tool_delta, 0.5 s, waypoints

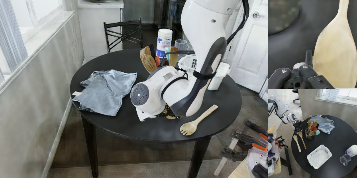R 187 560 636, 48 69 54, 80 -9 -59, 59. Camera 607, 1 56 83, 100 -2 0

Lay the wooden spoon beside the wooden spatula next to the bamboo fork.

R484492518498502499461
